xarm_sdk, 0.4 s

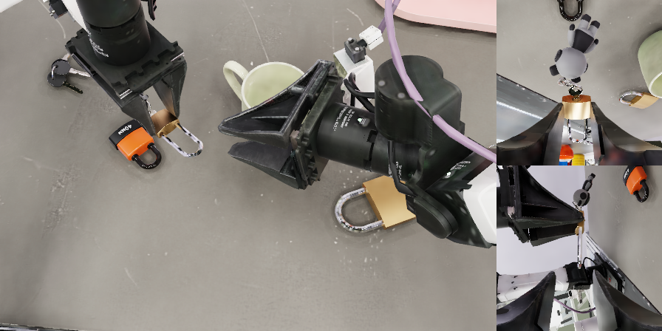R 223 32 172, 39 89 -25, -12 -23 -97, 41. L 256 129 150, -2 -2 -100, 72 -70 0, 29. Camera -114 -10 728, 48 5 -88, 8 -100 -1
right.set_servo_cartesian([223.3, 31.5, 172.2, -104.8, 1.1, -23.8])
right.set_gripper_position(383)
left.set_servo_cartesian([255.9, 129.0, 150.0, 180.0, 1.3, 45.9])
left.set_gripper_position(271)

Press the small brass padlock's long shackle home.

right.set_servo_cartesian([226.6, 45.7, 170.1, -101.0, 0.7, -25.0])
right.set_gripper_position(374)
left.set_servo_cartesian([262.0, 146.6, 165.0, 180.4, -2.1, 64.7])
left.set_gripper_position(0)
